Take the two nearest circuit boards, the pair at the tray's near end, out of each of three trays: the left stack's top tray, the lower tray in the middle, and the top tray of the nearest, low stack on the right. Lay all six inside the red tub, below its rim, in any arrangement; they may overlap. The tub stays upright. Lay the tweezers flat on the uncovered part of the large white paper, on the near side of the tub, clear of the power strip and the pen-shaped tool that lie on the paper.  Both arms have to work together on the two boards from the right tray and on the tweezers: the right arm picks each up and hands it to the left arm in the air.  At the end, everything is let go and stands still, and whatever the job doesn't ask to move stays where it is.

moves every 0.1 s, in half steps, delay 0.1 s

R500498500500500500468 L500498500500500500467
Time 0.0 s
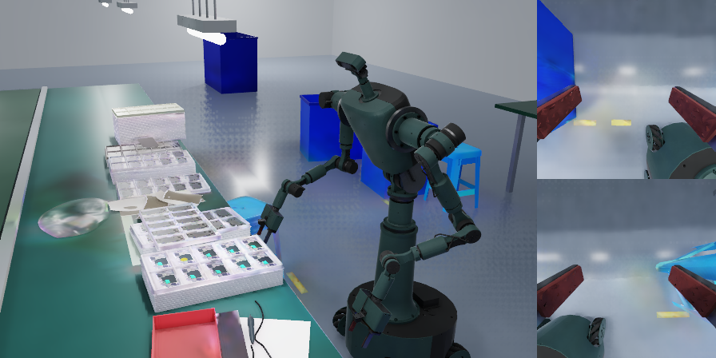C520 R493781806459590485469501595086e588699847 L577788626461592488466498594086e672695651 E500546

R505500504501500498468 L496496505500500500467
R505502504501500498482e490496524 L496498505500500500482
R504504506502500501495e490496524 L496498505502500501495
R504504508 L496498505
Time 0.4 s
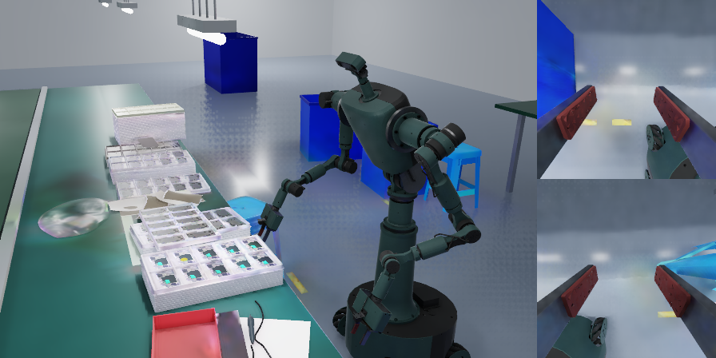C520 R492780806458590486470501595056e587699848 L577787625462592488466498594054e672695651 E500546

R504504506 L497500503
R505504504
R503502503
hold
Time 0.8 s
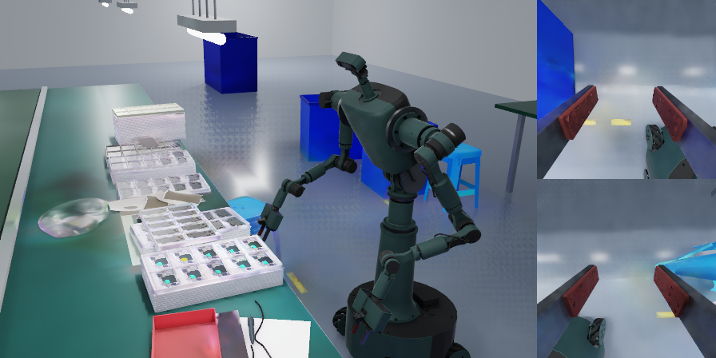C520 R493780806458590486470501595055e587698849 L577788626462592488466498594053e672695651 E500546

hold
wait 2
R500502506e498498506
R503504522499502497500e498496518
R505504546498506495500e498492535
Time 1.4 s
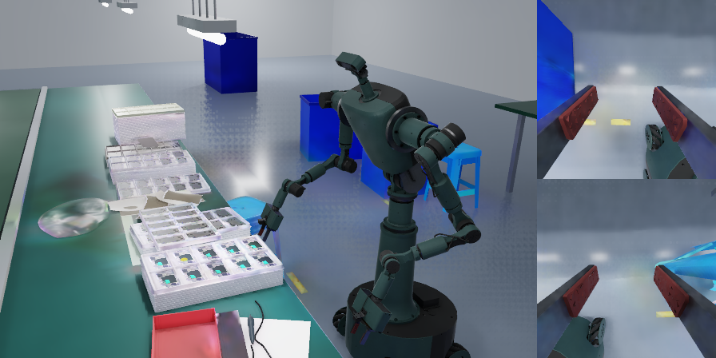C520 R493781808459590486470502595055e587697852 L577788626462592489466497594053e672695651 E500546

R510504569498510495500e501486553
R512502589498514493500e503478566
R514498606496516492500e501470578
R514490619496518492500e501458591
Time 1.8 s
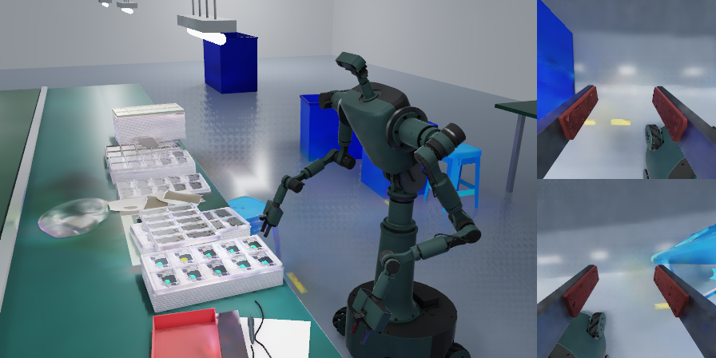C520 R496781826463592487480506598055e587692865 L578788626462592489466497594053e672695651 E500546

R515482628497518490500e498446599
R514468632497520490500e496432604
R514454632496522492500e494418606
R511442628496520492500e490404604
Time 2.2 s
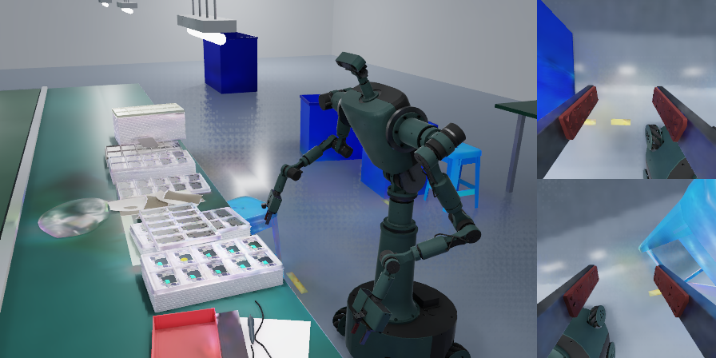C520 R500775854467594489496510599055e586678886 L578788626462592489466497594053e672695651 E500546

R507432621495520490500e481392599
R504420607495520490500e473380590
R502410592495520490500e467370579
R500404574495520490500e459362564
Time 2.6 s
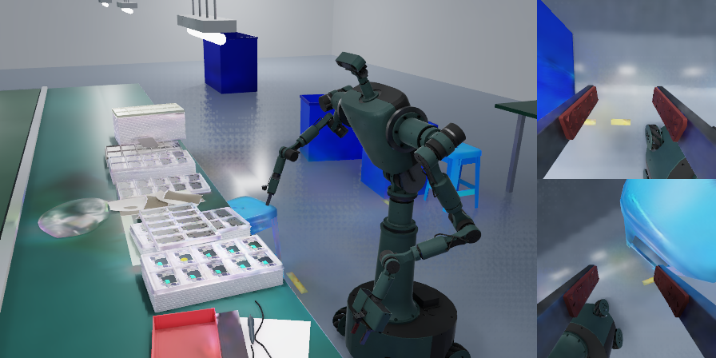C520 R501758877473596489513515598055e581653905 L578788626462592489466497594053e672695651 E500546

R498402554498520489500e452358549
R498404537498518487500e442358533
R497406520496516486500e437358517
R497412501496516486500e434364501
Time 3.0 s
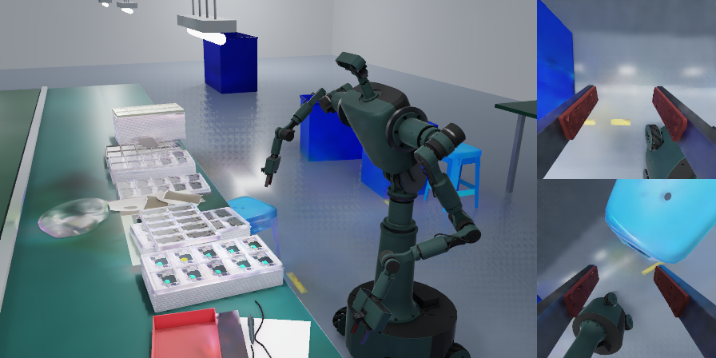C520 R501737885481598489530516594055e569624913 L577788626462592489466497594053e672695651 E500546

R500420487499516485500e429372484
R503428478501516485500e427382471
R506438470501514485500e429392461
R510448465501512485500e433408454
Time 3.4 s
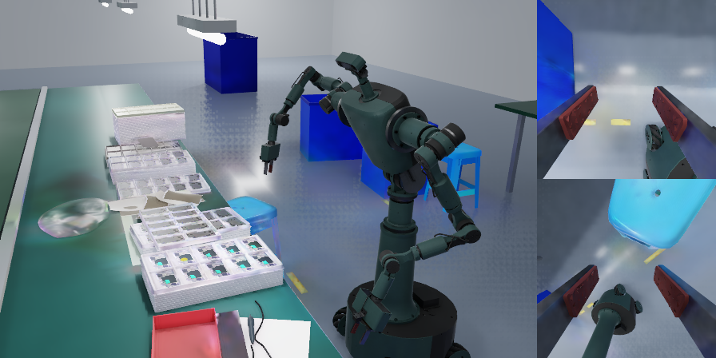C520 R502721880491599490543513589055e555598909 L577788626462592489466497594053e672695651 E500546

R510456463501514485500e437420449
R513466462503512486500e440432446
R514474465504510489500e448446448
R514480471503508491500e459456454
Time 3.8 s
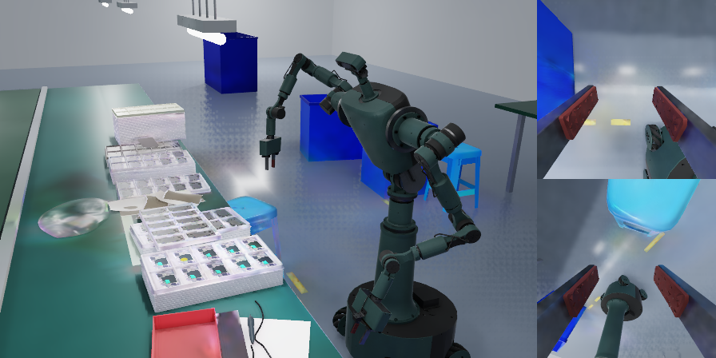C520 R504714872500600492553507585055e543583899 L577788626462592489466497594053e672695651 E500546

R512484477503506491500e467468461
R508490482503506492500e476478471
R506494489e487488483
R503498497e498494495
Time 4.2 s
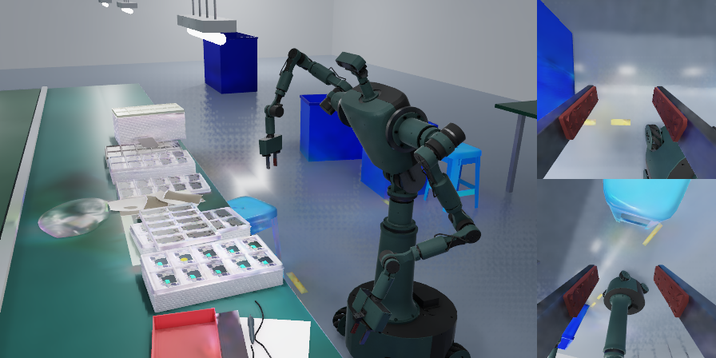C520 R506711868504600493556504583055e537578892 L577788626462592489466497594053e672695651 E500546

hold
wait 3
L506500496e503498497
L516500478499498497500e508496484
L531498452498496493500e512494466
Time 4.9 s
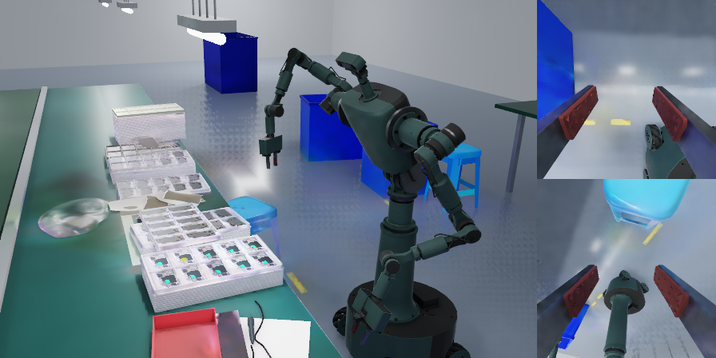C520 R506711867504600493556504583055e536577892 L578787624462592488466498594053e673695648 E500546

L545494429498496489500e517490449
L556488411498494487500e521484433
L561478394497492484500e523478419
L563464384497492484500e521470406
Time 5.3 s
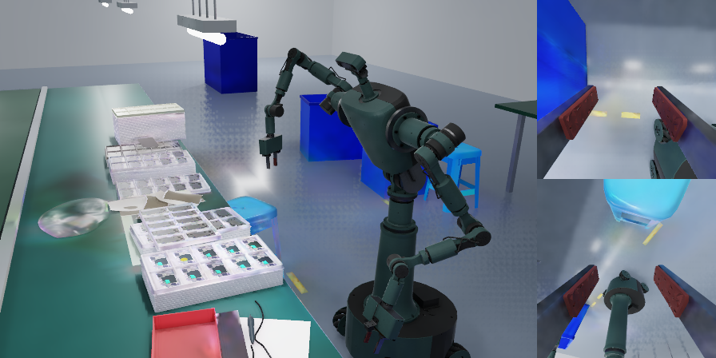C520 R506711867504600493556504583055e536577892 L590785605472595485461503592053e677691635 E500546

L556448378497492484500e520460397
L550432378496494482500e513450388
L540414383497496484500e508438384
L528398393497500484500e499426384
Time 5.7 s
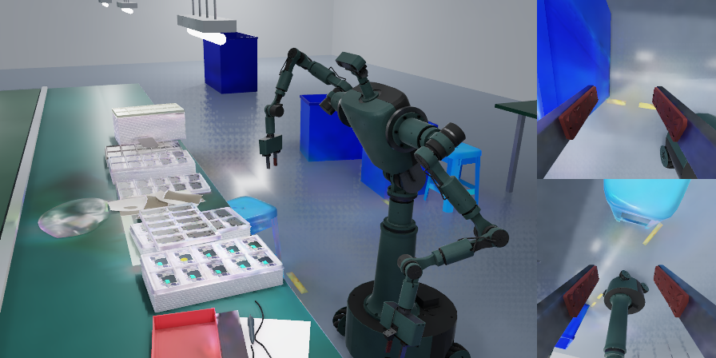C520 R506711867504600493556504583055e536577892 L601770579485597483457509590053e679680612 E500546

L514386408498502482500e489416382
L502376425499506483500e477408387
L493368447499510483500e468398394
L488364468498514480500e459392404
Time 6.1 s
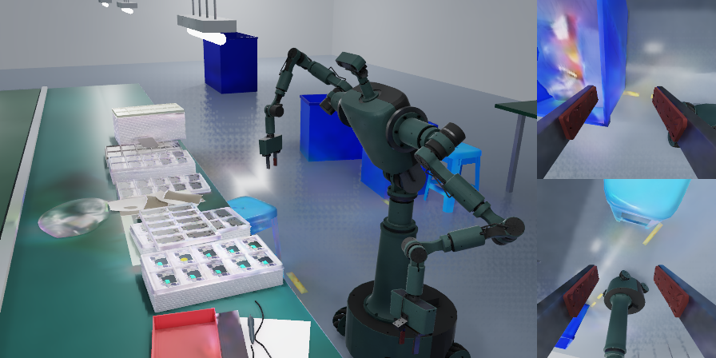C520 R506711867504600493556504583055e536577892 L603743563497598482462515591053e675661588 E500546

L486364487499520478500e449390415
L487368506500522477500e440388429
L490376522498524474500e431388441
L495384532497526472500e427392454
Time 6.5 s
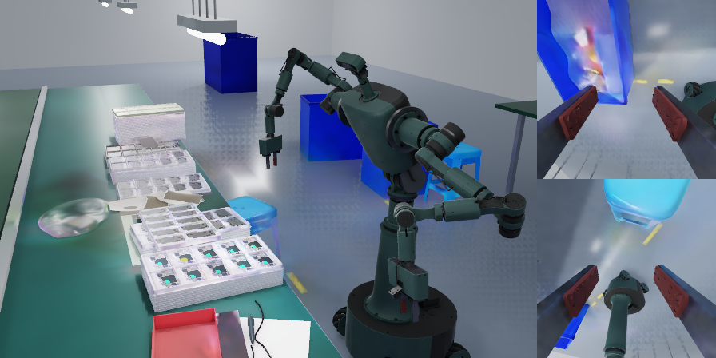C520 R506711867504600493556504583055e536577892 L600715564512598481480521596053e664637573 E500546

L504390539496526469500e425396466
L509398541495526471500e427404479
L514410539495526471500e432414489
L521424539493524470500e432422496
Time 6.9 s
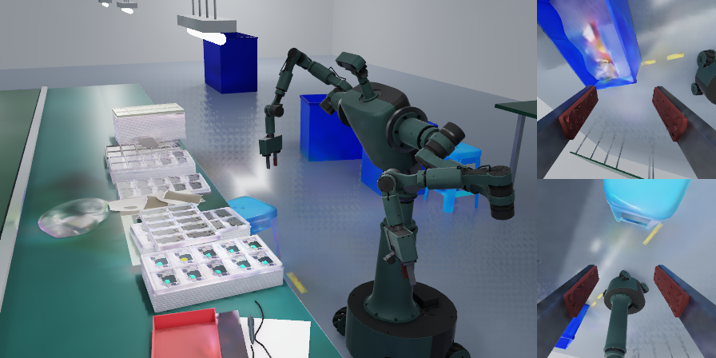C520 R506711867504600493556504583055e536577892 L602693573529592475504525597053e649617567 E500546

L518428529492522474500e440432503
L519442525493520477500e449446506
L514454520494516481500e458458507
L511468512494512485500e468470506
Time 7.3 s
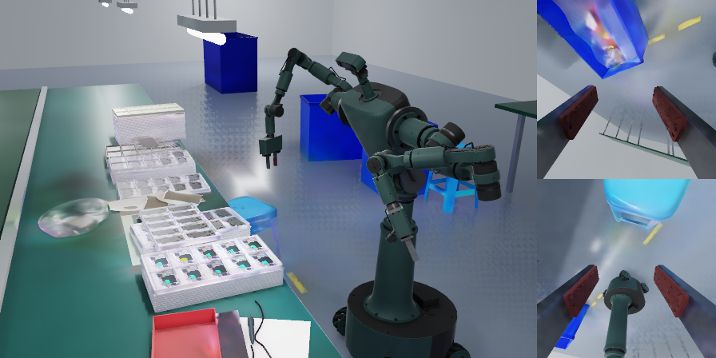C520 R506711867504600493556504583055e536577892 L606680579541584465523528593053e638605567 E500546

L508482507496506492500e484484505
L503492503e496494501
hold
hold
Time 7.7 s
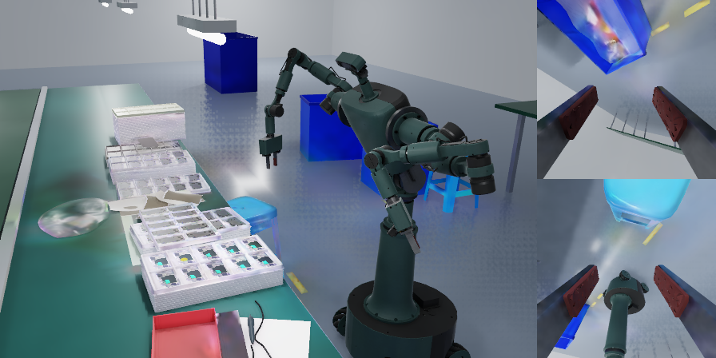C520 R506711867504600493556504583055e536577892 L607677580543582462527528592053e635602568 E500546

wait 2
B505501498
B510502497
B515503496
B517503494
B518504494
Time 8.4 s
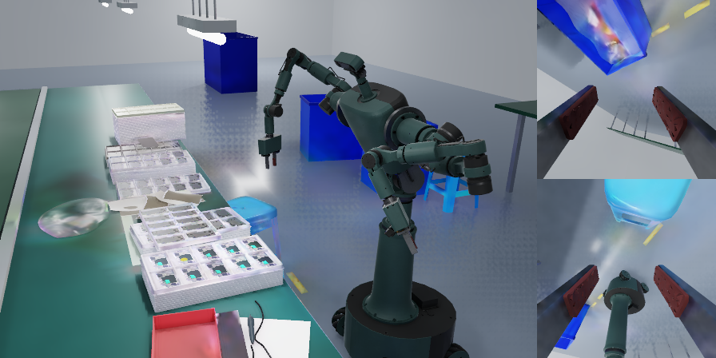C520 R504711867504600493557504582055e535577891 L603677579542582462527528592053e631602567 E500546

B518504493
B518504493
B518504493
B518504493
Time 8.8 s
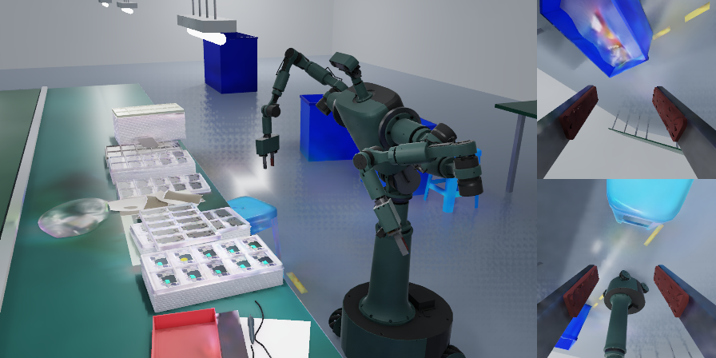C520 R501711867504600493558504581055e532577890 L596677577542582462528528592053e624602564 E500546

B518504494
B518504494
B518504494
B518504493
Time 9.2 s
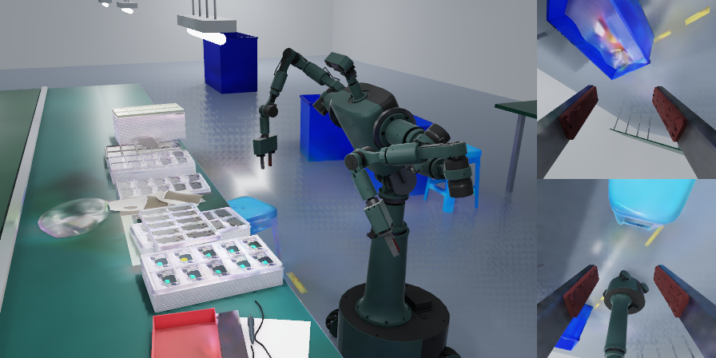C520 R498711866504600493559504581055e530577890 L590677576541582461530528591053e617602562 E500546

B518504493
B518504493
B518504494
B519504494
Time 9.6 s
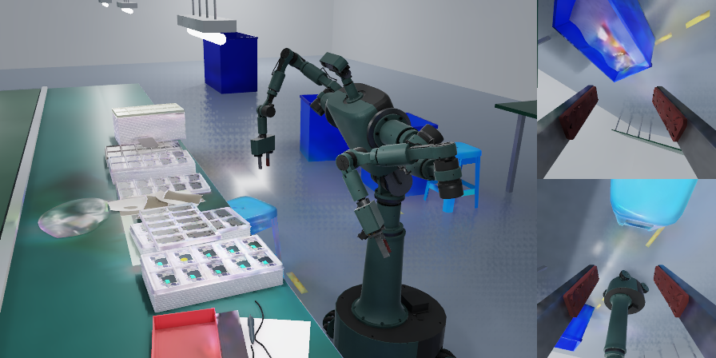C520 R496711866504600493560504580055e527577889 L583677574541582460531528591053e610602560 E500546

B519504494
B518504493
B518504493
B518504493
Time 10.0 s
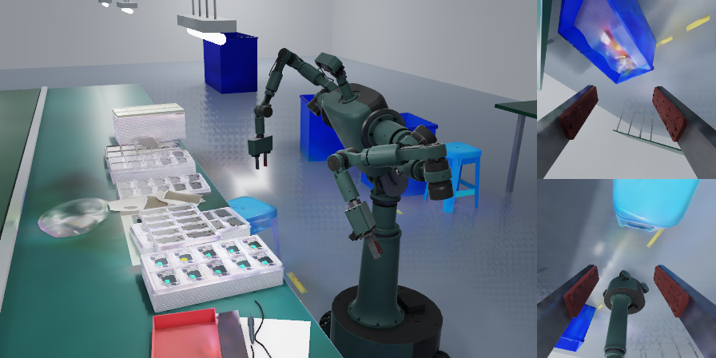C520 R492711865504600492561504579055e524577888 L576677572540582460532528590053e603602558 E500546

B518504493
B518504494
B518504494
B518504493
